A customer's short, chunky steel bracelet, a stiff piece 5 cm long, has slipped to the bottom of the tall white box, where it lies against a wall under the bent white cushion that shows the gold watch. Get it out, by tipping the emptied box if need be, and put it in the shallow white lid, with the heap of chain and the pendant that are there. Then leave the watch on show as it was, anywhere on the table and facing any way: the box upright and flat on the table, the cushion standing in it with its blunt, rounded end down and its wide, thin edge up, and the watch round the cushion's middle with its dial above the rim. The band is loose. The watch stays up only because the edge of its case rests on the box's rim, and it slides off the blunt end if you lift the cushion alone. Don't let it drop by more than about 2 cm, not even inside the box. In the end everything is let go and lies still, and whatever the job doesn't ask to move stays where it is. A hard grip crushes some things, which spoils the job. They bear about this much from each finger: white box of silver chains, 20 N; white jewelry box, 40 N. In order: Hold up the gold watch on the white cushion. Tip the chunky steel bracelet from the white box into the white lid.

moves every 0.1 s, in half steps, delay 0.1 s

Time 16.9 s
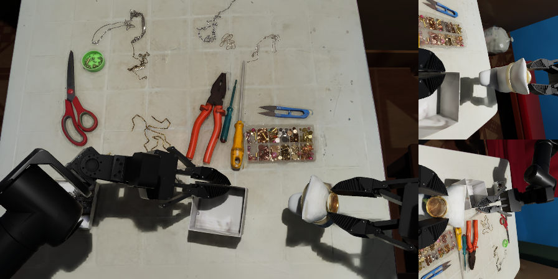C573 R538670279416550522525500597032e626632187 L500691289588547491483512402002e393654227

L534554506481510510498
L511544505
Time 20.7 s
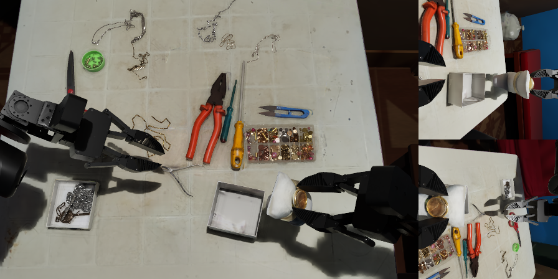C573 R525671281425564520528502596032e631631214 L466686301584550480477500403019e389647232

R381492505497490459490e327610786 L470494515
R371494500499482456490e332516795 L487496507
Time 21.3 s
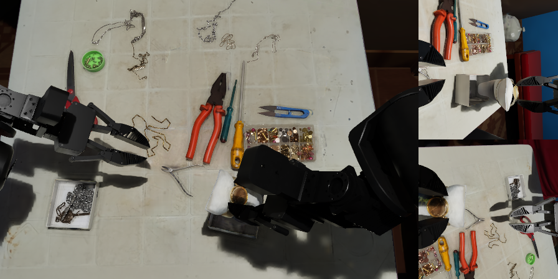C573 R501675283443581515528502596032e605640261 L462685303584550480477500403019e388646232

R500566496499498494490
R505554489
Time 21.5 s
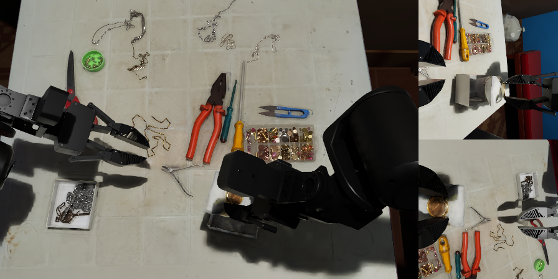C573 R500682284447584514526499597032e603640264 L461685303584550480477500403019e388646232

R510548487
R515534488499500506490e548482471
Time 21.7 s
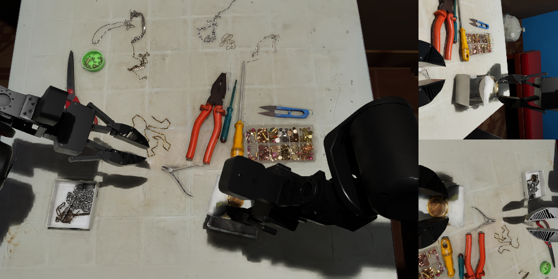C573 R501687283447584514526500597032e604641261 L461685303584550480477500403019e388646232

R517524488501500510490e560468465
R525520489503498508490
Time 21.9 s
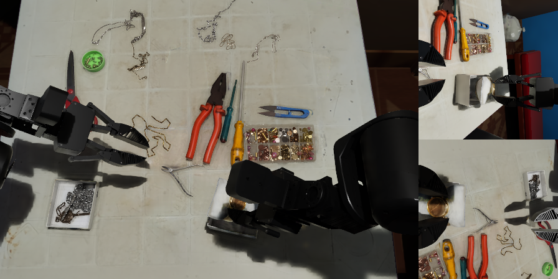C573 R502690283445582515526500597032e609640257 L461685303584550480478500403019e388646232

R520518486503498510490
R522520484502498516490
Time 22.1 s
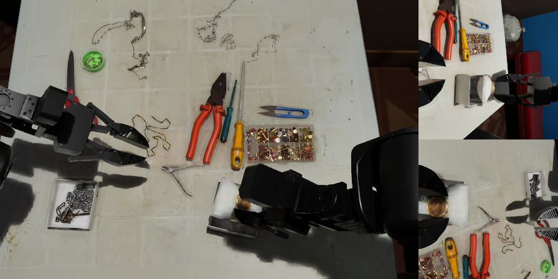C573 R504691283442580516526499597032e615637253 L461685303584550481478500403019e388646232

R524522483504498521490
R529524479504500523490
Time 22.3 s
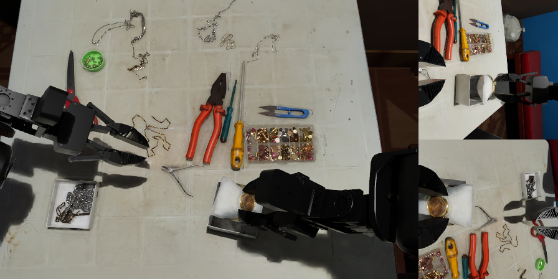C573 R506693282436575518525499597032e621635246 L461685303584550481478500403019e388646232

R527524477503500525490 Le495490506
R526524483502500522490 Le495490506
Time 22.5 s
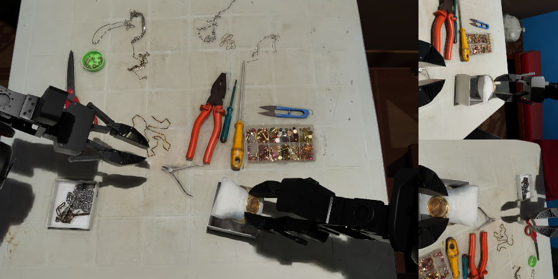C573 R509694281429568519525498597032e626632238 L461685303584550481478500403019e388646232

R522522486502500520490
R513518491502500518490
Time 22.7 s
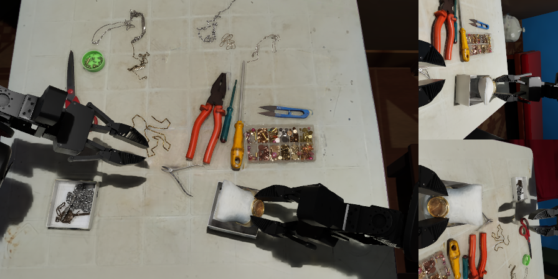C573 R511695280423561520525499597032e629630232 L461685303584551481478500403019e387645232

R507520491500500516490
R505514494501502510518
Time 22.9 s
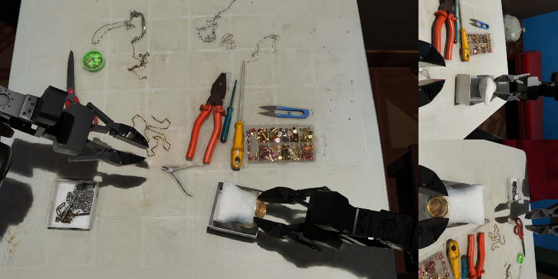C573 R511696280419555521525499597032e630629229 L461685303584551481478500403019e387645232

R505512494498502502518
R500504496498500500516
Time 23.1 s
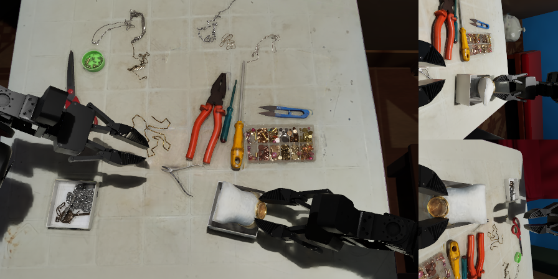C573 R512697279418553522525500597037e630629228 L461685303584551480478500403019e387645233

R500502498500500500507
hold
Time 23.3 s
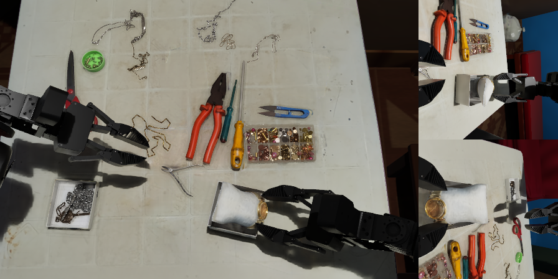C573 R512698279418553522525500597048e630629228 L461685303584550480478500403019e387645233

hold
hold
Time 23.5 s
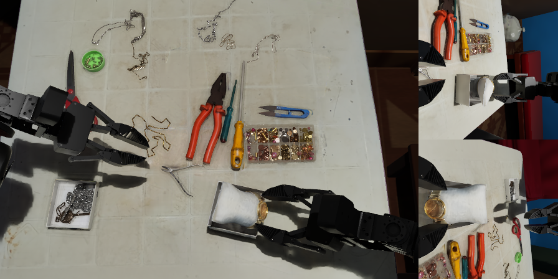C573 R512698279418553522525500597049e631629228 L461685303584550481478500403019e387645233

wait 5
R506496499
R515490496
R533476490
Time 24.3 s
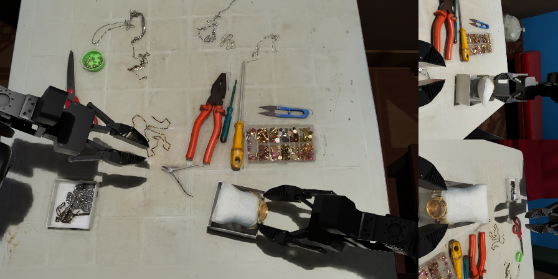C573 R513698279418553522526500597049e631628227 L461685303584550481478500403019e387645233

R548466485
R554462486
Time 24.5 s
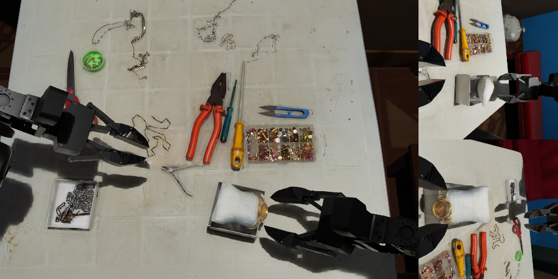C573 R517695278418553522526500597049e633623225 L461685303584550481478500403019e387645233

R552462486
R537472490
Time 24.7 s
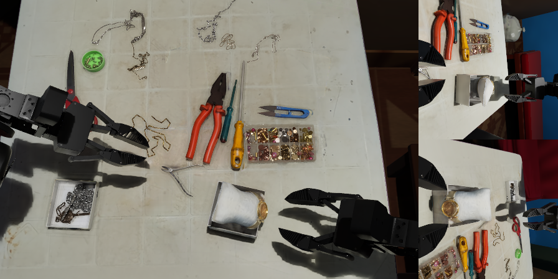C573 R523691276418553522526500597049e635617221 L461685303584550481478500403019e387645233

R523482495
R509490495
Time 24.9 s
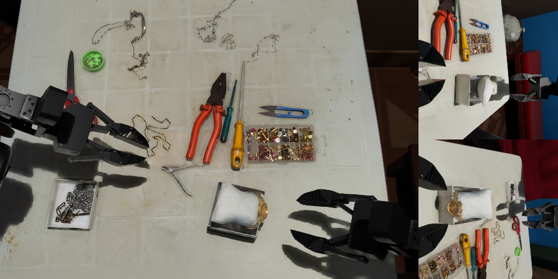C573 R527689276418553522526500597049e636612219 L461685303584550481478500403019e387645233

R500494498
R496496500
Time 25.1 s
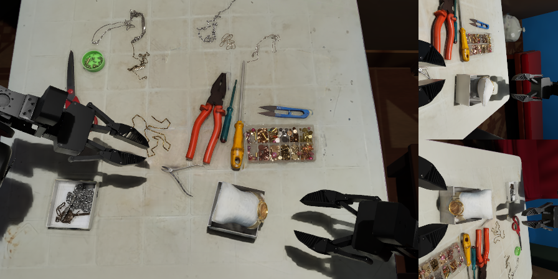C573 R528689275418553522526500597049e637610219 L461685303584550481478500403019e387645233

hold
hold
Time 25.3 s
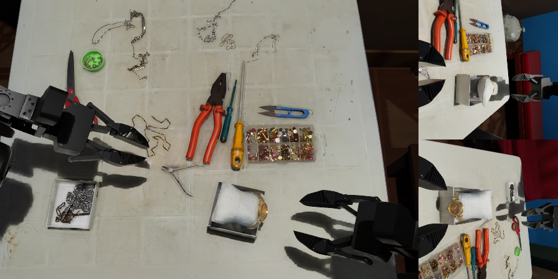C573 R528688275418553522526500597049e637610219 L461685303584550481478500403019e387645233

hold
hold
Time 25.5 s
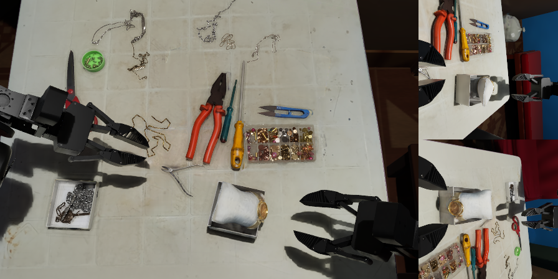C573 R528688275418553522526500597049e637610219 L461685303584550481478500403019e387645233

hold
hold
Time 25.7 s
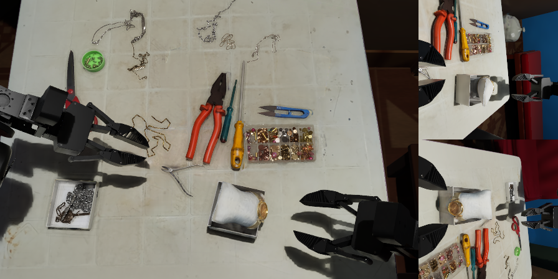C573 R527688275418553522526500597049e637610219 L461685303584550481478500403019e387645233

hold
hold
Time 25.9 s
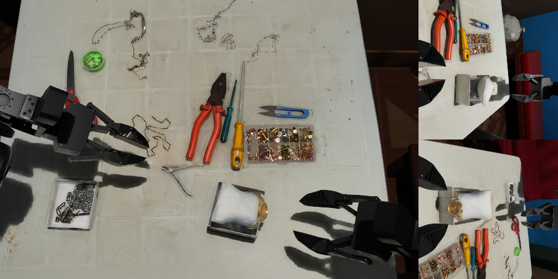C573 R527688275418553522526500597049e637610219 L461685303584550481478500403019e387645233

hold
hold
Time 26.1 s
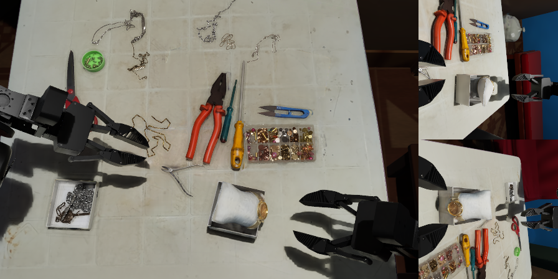C573 R527688275418553522526500597049e637610219 L461685303584550481478500403019e387645233

hold
hold
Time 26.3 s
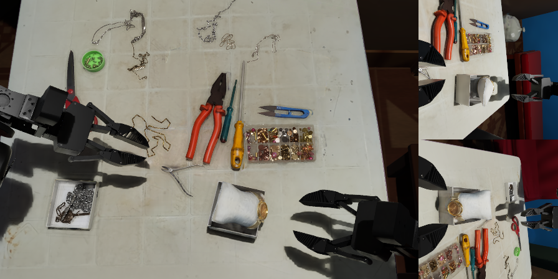C573 R527688275418553522526500597049e637610219 L461685303584550481478500403019e387645233

done
